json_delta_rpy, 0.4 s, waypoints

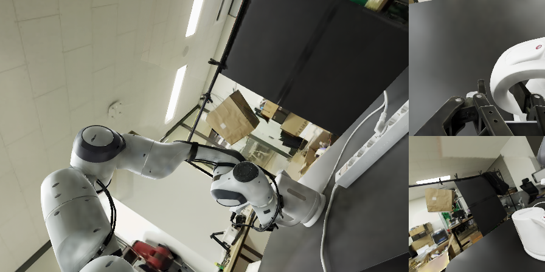R 512 221 110, 30 76 -58, 93 -37 0, 41. Camera -61 -564 337, 69 71 17, 46 -24 -85

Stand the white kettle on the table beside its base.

{"arm": {"position": {"x": -2.1, "y": 0.9, "z": 1.6}, "rotation": {"roll": 0.1, "pitch": 0.0, "yaw": 0.1}, "grip": 0.41}}
